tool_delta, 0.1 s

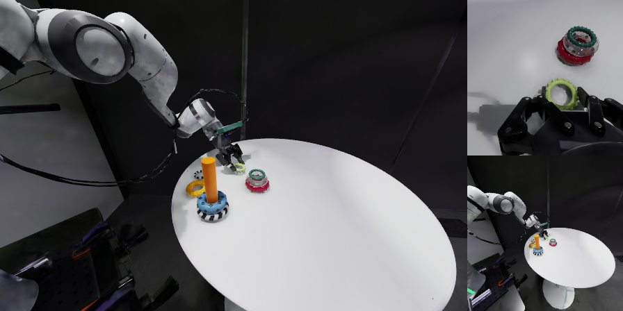R 16 403 632, 55 72 -43, -58 -4 -81, 64. Camera 428, -1 48 88, 100 2 0

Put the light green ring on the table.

R495484509502503504490
